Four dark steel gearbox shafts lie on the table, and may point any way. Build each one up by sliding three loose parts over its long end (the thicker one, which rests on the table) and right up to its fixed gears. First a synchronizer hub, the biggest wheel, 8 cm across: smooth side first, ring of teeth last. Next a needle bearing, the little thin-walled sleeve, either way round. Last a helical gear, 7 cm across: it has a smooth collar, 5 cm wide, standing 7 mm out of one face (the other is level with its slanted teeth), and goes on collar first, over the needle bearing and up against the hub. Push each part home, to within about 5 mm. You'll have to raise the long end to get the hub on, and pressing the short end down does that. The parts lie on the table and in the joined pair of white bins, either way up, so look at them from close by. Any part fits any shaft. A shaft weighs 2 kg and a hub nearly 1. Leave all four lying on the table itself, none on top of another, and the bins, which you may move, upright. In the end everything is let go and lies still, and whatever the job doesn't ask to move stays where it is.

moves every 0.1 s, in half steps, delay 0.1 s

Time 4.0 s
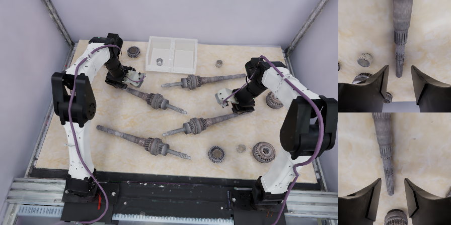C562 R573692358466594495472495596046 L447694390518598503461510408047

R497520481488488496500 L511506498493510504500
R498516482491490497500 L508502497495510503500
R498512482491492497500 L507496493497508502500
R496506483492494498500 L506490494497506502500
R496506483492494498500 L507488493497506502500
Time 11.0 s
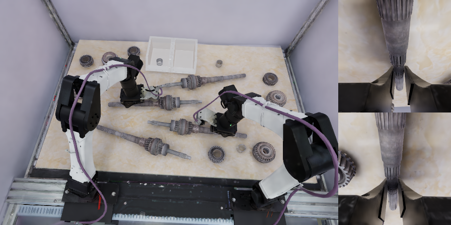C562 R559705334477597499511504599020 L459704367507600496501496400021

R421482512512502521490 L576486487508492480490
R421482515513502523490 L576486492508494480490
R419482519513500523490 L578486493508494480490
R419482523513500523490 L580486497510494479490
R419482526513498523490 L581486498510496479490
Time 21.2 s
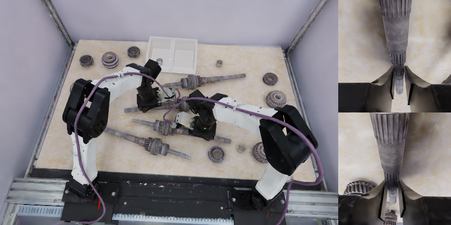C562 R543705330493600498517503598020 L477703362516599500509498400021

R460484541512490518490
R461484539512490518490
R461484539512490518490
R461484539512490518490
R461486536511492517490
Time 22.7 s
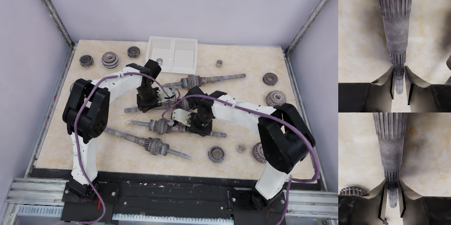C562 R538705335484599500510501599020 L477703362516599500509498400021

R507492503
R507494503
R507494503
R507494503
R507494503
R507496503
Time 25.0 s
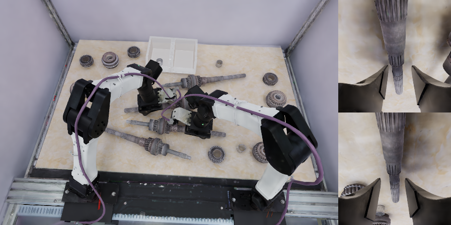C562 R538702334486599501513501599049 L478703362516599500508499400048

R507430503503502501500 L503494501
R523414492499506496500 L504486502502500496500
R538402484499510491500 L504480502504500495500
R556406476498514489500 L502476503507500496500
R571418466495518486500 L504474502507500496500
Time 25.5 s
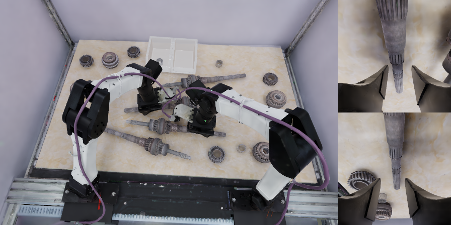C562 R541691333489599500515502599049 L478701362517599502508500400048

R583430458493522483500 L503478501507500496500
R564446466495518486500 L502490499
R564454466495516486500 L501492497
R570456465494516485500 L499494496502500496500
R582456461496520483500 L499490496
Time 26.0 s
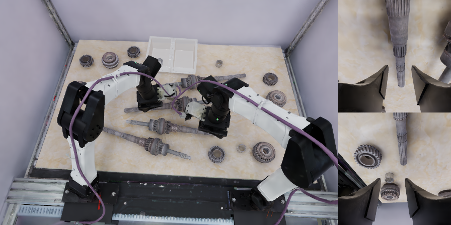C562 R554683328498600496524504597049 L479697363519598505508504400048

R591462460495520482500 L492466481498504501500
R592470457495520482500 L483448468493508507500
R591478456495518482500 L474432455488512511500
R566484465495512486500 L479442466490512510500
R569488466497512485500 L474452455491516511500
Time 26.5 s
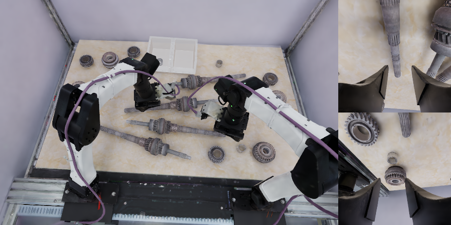C562 R568679323506600494536503593049 L476690360517599503507502400048

R575494468498514487500 L467466440490520514500
R584498467497516485500 L461474432490522514500
R591504467499516484540 L461506420486522515500
R586512471500514483540 L461538413480520516500
R585518472500512483532 L464564415476518518500
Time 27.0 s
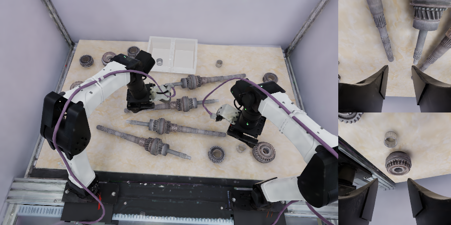C562 R583680316514599490549502587087 L470682350512599500498500400048

R582530478502514482500 L477556441481514515500
R580536489505514482500 L489536466488512508500
R576542492507514481500 L498518487495508503500
R572550492507518481500 L500514490497508502500
R564554495508518483500 L500514490497506502500
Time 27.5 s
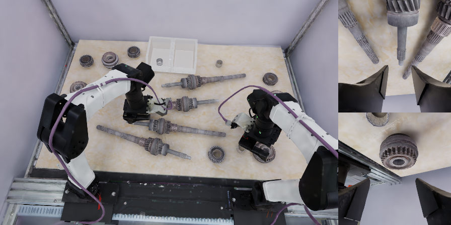C562 R598687310522596484560500580090 L467687344506600493495493400048

R557552498507518486500 L500514490497506502500
R546544503507514488500 L502514492497506502500
R529540504500508490500 L501510494
R517536503497504492500 L501508497
R510534500496500493500 L500506500
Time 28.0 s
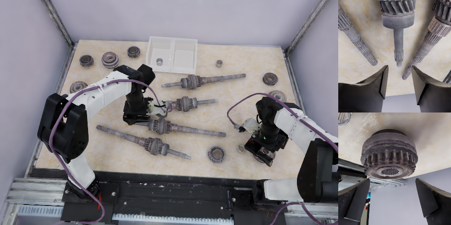C562 R605696307525595481568497573090 L467688343505599491492491401048

R508528497494500494500 L500504500
R508522497497500495500
R506520498497502495500
R507520496495502496500
R506520494495502496500
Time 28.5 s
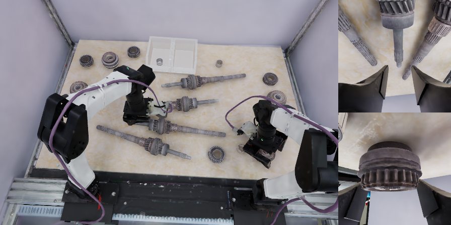C562 R605700307526594477568499573090 L467688343505599491492491401048

R506516494495502496500
R507510496497502495500
R506504498
R506502498
R506500498
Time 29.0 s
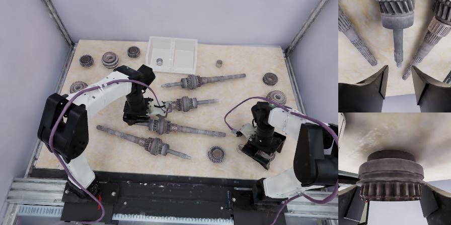C562 R605703306526593474568501573090 L467689343505599491492491401048

R506500498
R503500498
R503500498
hold
hold
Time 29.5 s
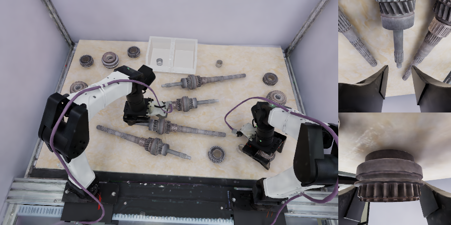C562 R606703306528592474568500573090 L467689343504599491492491401048

hold
hold
R487500506 L501510502502498499500
R476498514501502502500 L502522503503498498500
R477498513 L501522502
R473496521 L499530496
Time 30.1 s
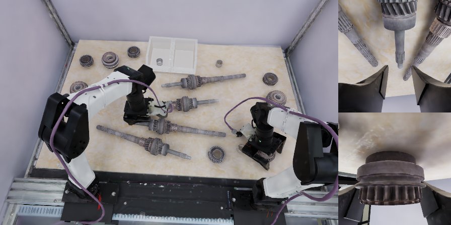C562 R605703306528592473569500572090 L467689344505600492492493401048

R472494526 L496532491497498499500
R470494530 L497534488
R475494524 L495530489
R476494518 L494528487
R476494518 L494526485496496501500
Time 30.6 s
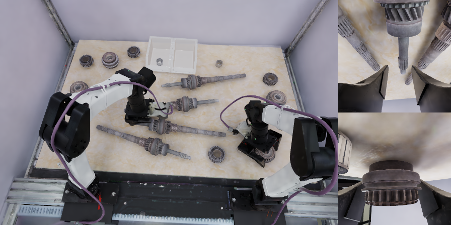C562 R603704309530592474569498572090 L468693344506600493492494401048

R475494520 L492528481494496502500
R473494521499498506500 L491528480494496502500
R475494517499498506500 L491526480494496502500
R477494513499498506500 L492522481494498502500
R482492510499498506500 L493516483494498502500
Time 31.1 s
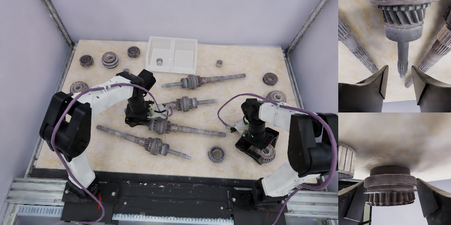C562 R601704311530592475569497572090 L467695344506600493492494401048

R485492506499498506500 L494514485494498502500
R486492507499498506500 L493514483494498502500
R486492507499498506500 L493512483494498502500
R487492506499498506500 L494512485494498502500
R489492505 L496506491
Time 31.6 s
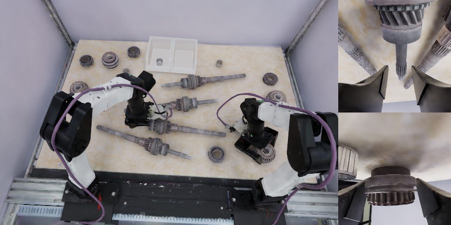C562 R600704312530592475569498572090 L467697342505600492492492401048

R493496500 L498504494
R496498498 L499502496
hold
hold
hold
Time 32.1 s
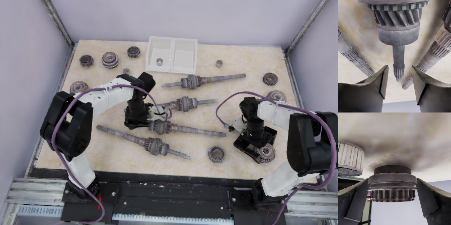C562 R599703312528592474569500572090 L466697342505599491493491401048

hold
R501500502500500500475 L503498501499500498460
R501500502500500500475 L503498501499500498460
R501500502500500500481 L501498502499500498463
R500500500500500500482 L502498503502500499484
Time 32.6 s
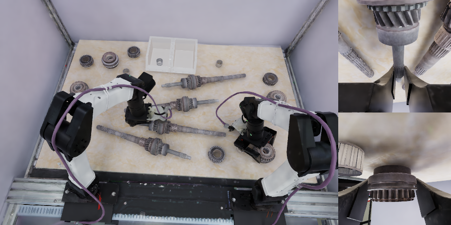C562 R599703312528592474569500573084 L466697342505599491493491401017

R500500500500500500482 L502498503502500499483
L502498503502498499483
R501484497 L499508503499498488490
R499470496497500499490 L497520502499498477490
R502454492 L496526501496500469490
R501440487494500499490 L498530501497500463490
R504424481490496500490 L501518504501504473490
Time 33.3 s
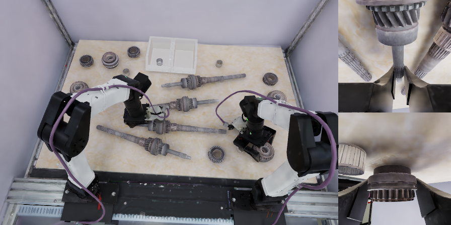C562 R597703314525594475569500572084 L466700341513598488494489401018

R504412473487490502490 L502512503502504482490
R502406474492486510490 L503506505505506489490
R499406477498482518490 L503504505504506492490
R495408479504478527490 L502508503503504486490
R493412483507478532490 L502512503504504481490
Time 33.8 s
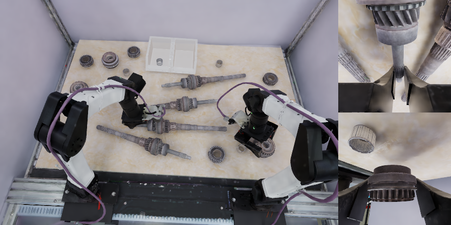C562 R594692316516597480565505575084 L465701341520597488494489401018

R490418485509476535490 L502516503501504477490
R485424488510476537490 L502516503500502476490
R478424496514474539490 L504518502500502476490
R472424502518474544490 L504520502499502474490
R467422512523476545490 L504520502501502477490
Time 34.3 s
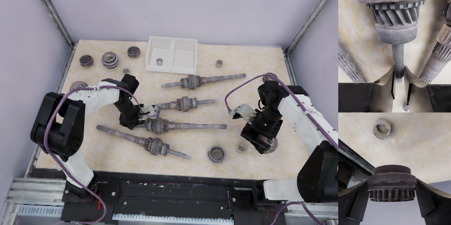C562 R591683317497599487556512582084 L465704341531594487493489401018

R464424517526476545490 L505522504502502482490
R456428525529476546490 L507524503503502486490
R448432530531476549490 L506530501501502487490
R443438536534476550490 L504536502501502487490
R438442544536476553490 L504542502501502487490
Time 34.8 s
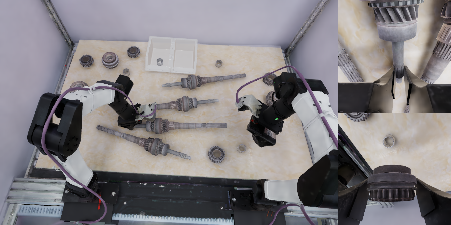C562 R586674321474596497543515589084 L465704341540591487492490401018

R434450549539474554490 L504542502500502490490
R431456554540474555490 L504542502
R429470555541472557490 L504542502
R429478560545470559490 L504542502
R439496556546470561490 L504536502
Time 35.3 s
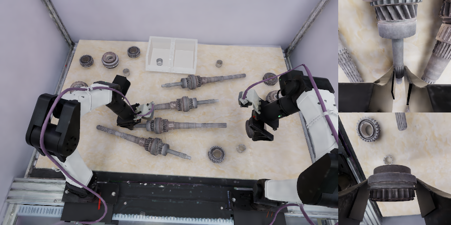C562 R578672327451587503527512595084 L465704341544589488492490401018

R445512544546470561490 L502532503
R456526539542478561490 L502526503
R465526541539486558490 L502520503
R467508544538492549490 L502520503
R460494537534496542490 L501520504
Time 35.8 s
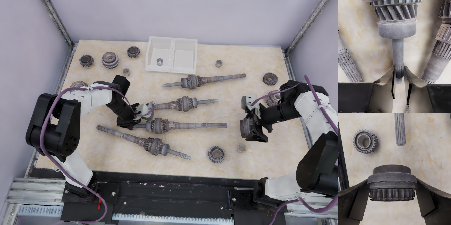C562 R575683331431572504513507599084 L465704341544589488493490401018

R453484527529496539490 L501520504
R448480516520498537490 L501520504
R451482509515500536490 L502520503
R453480510514500534490 L502520503
R453478510512500533490 L502520503
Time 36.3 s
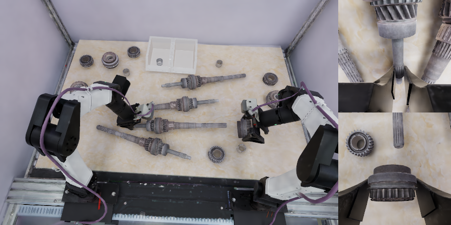C562 R573686331427568505510503599084 L465704341544589488493490401018

R452478511512500533490 L502520503
R451478509512502533490 L502520503
R452476508512502533490 L501520504
R457470508512502533490 L501520504
R460466512511504531490 L501520504
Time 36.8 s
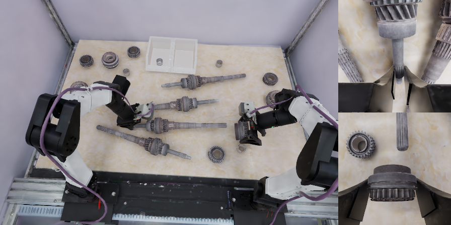C562 R571689330425567503508504600084 L465704341544589488493490401018

R461464514513504530490 L502520503
R461464514513504530490 L502520503
R462462511511504531490 L502520503
R462462511510504529490 L502520503
R466464511511504527490 L502520503
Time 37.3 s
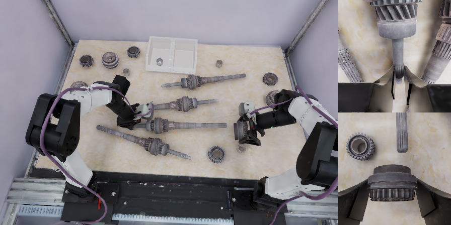C562 R570689331424564504508502600084 L465704341544589488493490401018

R472468509508504523490 L501520504
R477472508508504519490 L501520504
R483476507506504515490 L501520504
R487480506505504511490 L502520503
R491486504503502508490 L502520503
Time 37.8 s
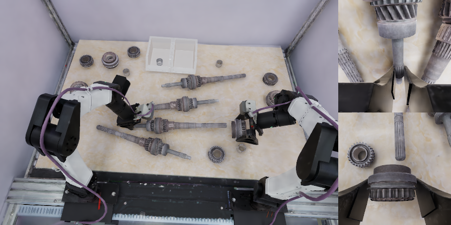C562 R567686332419558507509500600084 L465704341544589488493490401018

R494492502 L502520503
L502520503
L502520503
L501520504
L501520504
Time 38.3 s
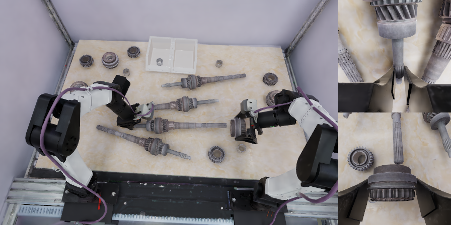C562 R566684332417556508509499600084 L465704341544589488493490401018

R500502500 L501520504
R498502504 L502520503
R497502507498498501490 L502520503
R498502508 L502520503
R499502513 L502520503
R498502516 L501520504
R497502517499498503490 L501520504
R499502520 L501520504
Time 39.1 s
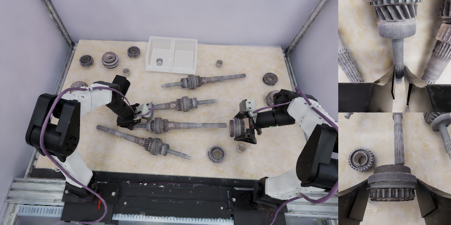C562 R565685332417555507508499600084 L465704341544589488493490401018

R500502522 L502520503
R500500524 L502520503
R500500529 L502520503
R501500533 L502520503
R497502536504502502490 L502520503
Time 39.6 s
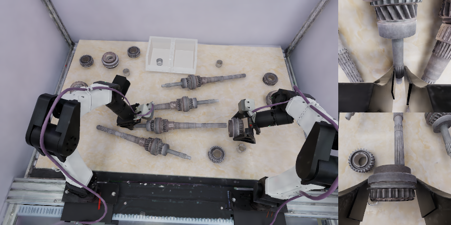C562 R564685332416555505507500600084 L465704341545589488493490401018

R493502536506504501490 L501520504
R486502533507504503490 L501520504
R481502532508504502490 L501520504
R480504531508504502490 L502520503
R479504526507504500490 L502520503
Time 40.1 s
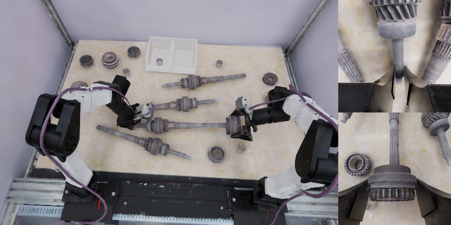C562 R561685335416554506507499600084 L465704341545589488493490401018

R480504523507504500490 L502520503
R480502523508504502490 L502520503
R479498526510504500490 L502520503
R477498527513504501490 L501520504
R485496527513504501490 L499520503
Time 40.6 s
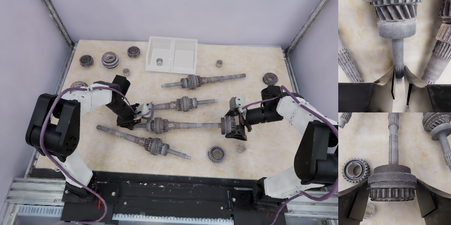C562 R557687336416554505506501600084 L465704341545589488493490401018

R487496523513502501490 L501520504
R490494521512502499490 L502520503
R486496519513500501490 L502520503
R489496519513500501490 L502520503
R494498516508500502490 L502520503
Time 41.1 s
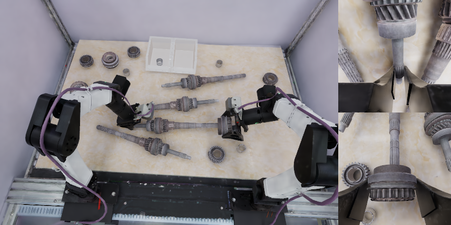C562 R554687335416554504506501600084 L465704341545589488492490401018

R499498513504502499490 L502520503
R501498512 L501520502
R501498512 L499520503
R501498512 L499520503
R501498512 L501520502
R501498512 L501520502
R501498512506502501490 L501520502
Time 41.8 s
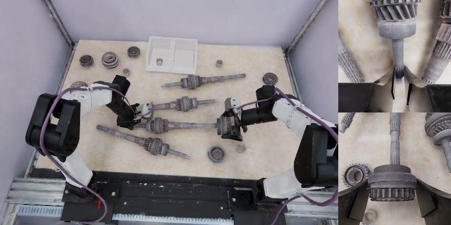C562 R553687335416554504506501600084 L465704341545589488492490401018

R501498512507502500490 L501520502
R501498512507500500490 L501520502
R500498510507500500490 L501520502
R501496509 L501520502
R500498507 L501520502
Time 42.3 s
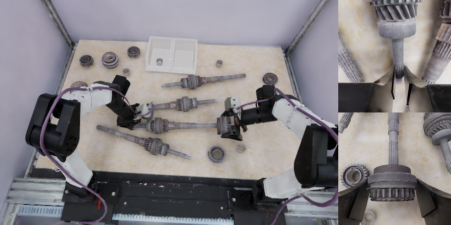C562 R553687336416554506507500600084 L465704341545589488492490401018

R499498503 L501520502
L501520502
L501520502
L501520502
L501520502
L501520502
R481502515504502499490 L501520502
R463504527508504497490 L501520502
R438504540513508498490 L501520502
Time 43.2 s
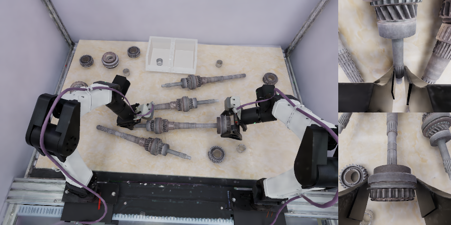C562 R551687337416554506506498600084 L465704341545589488492490401018

R426504548517512496490 L501520502
R449504549514514495490 L501520502
R449498561518518495490 L501520502
R446492573521520495490 L501520502
R453490570524518496490 L501520502
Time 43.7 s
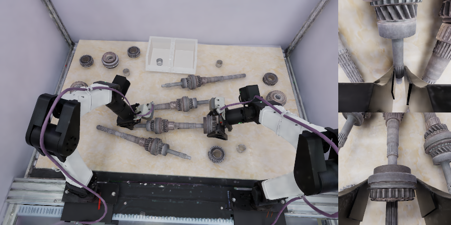C562 R539689337415553506507498600084 L465704341545589488492490401018

R438488569526514499490 L501520502
R430484572527514501490 L501520502
R443484573528514503490 L499520503
R428484568528510505490 L499520503
R422484567527512508490 L501520502
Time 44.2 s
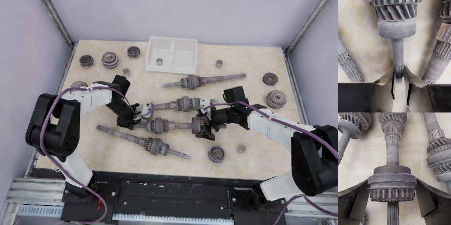C562 R528691337417555507508499600084 L465704341545589488492491401017

R413486561526508506490 L501520502
R406486554526506509490 L501520502
R423484554523508509490 L501520502
R437480557522510507490 L501520502
R444478557519510507490 L500520500
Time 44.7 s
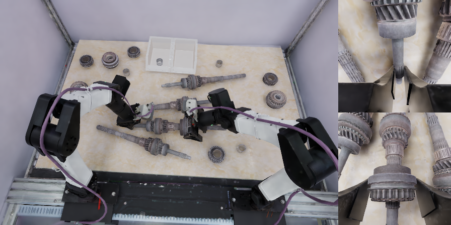C562 R517694337416554506506499600084 L465704341545589488489492401018

R449480556519510507490 L500520500497496502490
R446480556519510507490 L500520500495496503490
R446482556521510505490 L500520500495494503490
R446482556521510505490 L499520498495494503490
R445484554519510504490 L499520498495494503490
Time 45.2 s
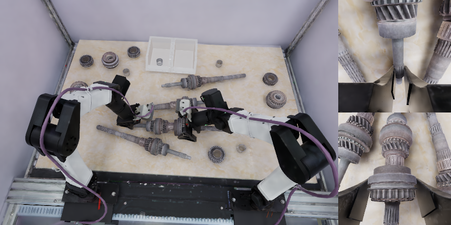C562 R511695337416554505506501600084 L465704342545589488488493401018

R447484550519510504490 L501520497495494503490
R445486544519506504490 L501520497495494503490
R449486542519506507490 L501520497495494503490
R460488537515506504490 L499520498495492503490
R468492531512504504490 L499520498495492503490
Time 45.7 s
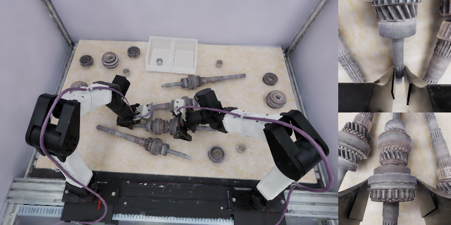C562 R507696338416555505507501600084 L465704342545589488488493401018

R472494526511502502490 L499520498495494503490
R474498522509502503490 L499520498495494503490
R474498522509502503490 L499520498495494503490
R474498522509502503490 L499520498495494503490
R474498522509502503490 L499520498495494503490
R474498522509502503490 L499520498495494503490
R474498522511502502490 L499520498495494503490
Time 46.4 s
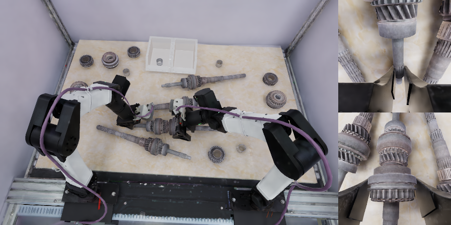C562 R506696338416554505507502600084 L465704342545589488488493401018

R480496521511502502490 L500520500495494503490
R486496519511502502490 L500520500495494503490
R491496518510502500490 L500520500495494503490
R491496518510502500490 L500520500497496502490
R491494518510502500490 L500520500497496502490
R491494518510502500490 L500520500497496502490
R491496518510502500490 L500520500497496502490
R491496518510502500490 L500518500497496502490
R491494518510502500490 L500520500497496502490
R491494518510502500490 L500520500497496502490
R491494518510502500490 L500520500497496502490
R491494518510502500490 L500520500497496502490
R498502508504502499490 L500520500497496502490
R504506499498502497490 L500520500497496502490
R504506499498502497514 L500520500497496502490
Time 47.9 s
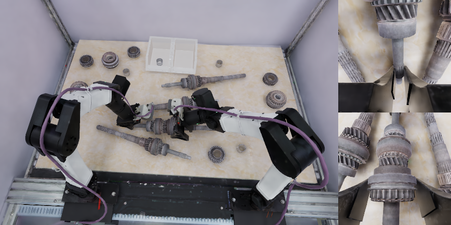C562 R504696338416554505507502600084 L465704341545589488489492401018

R503506498498502497508 L500518500497496502490
R503506498498502497507 L500520500497496502490
R521522503496508491500 L500520500497496502490
R541540506492514484500 L500520500497496502490
R546544510489516481500 L500520500497496502490
